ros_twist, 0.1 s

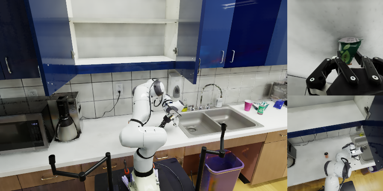R 550 -311 20, 29 46 -84, -85 53 0, 43. Camera -732 202 886, 90 -25 -36, -27 -96 0

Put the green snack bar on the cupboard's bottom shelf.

twist: {linear: {x: -0.005, y: 0.004, z: 0.071}, angular: {x: 0.00, y: 0.00, z: 0.00}}
gripper: {position: 0.003}
